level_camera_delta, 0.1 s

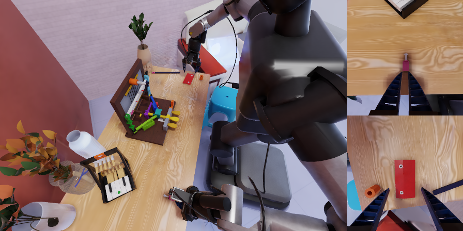R 123 739 918, -9 97 -25, -93 0 36, 79. L 15 744 51, -55 82 16, 27 0 96, 14. Camera 796, -1 83 56, 100 1 0

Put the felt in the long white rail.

R499504499500500500502 L500500500500500500499
